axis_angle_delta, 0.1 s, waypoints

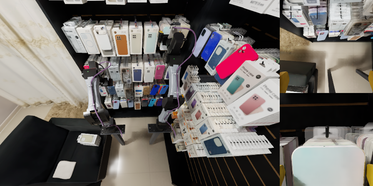R 443 -229 932, 96 0 27, 0 -100 0, 93. L 273 252 613, 48 -1 -88, 1 -100 2, 93. Camera -256 -7 1181, 61 -3 -80, -4 -100 2

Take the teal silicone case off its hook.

right position: 0.5 -0.2 0.3; rotation: 0.02 -0.99 -0.10 1.4
